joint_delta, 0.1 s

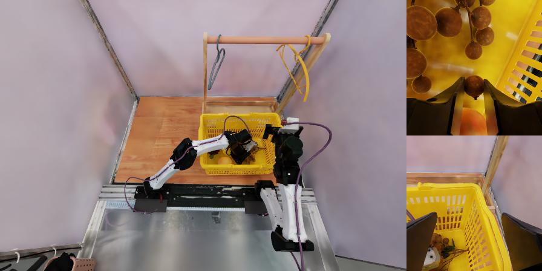R joints 0 29 47 -21 11 -8, 244 -342 329, 98 -19 -5, -18 -97 15, 89. L joints -64 140 122 -48 21 -4, 179 -203 37, -17 -50 -85, -86 -35 37, 27. Camera -175 -4 956, 51 2 -86, 2 -100 -2

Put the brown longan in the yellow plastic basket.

L501493498502501502492
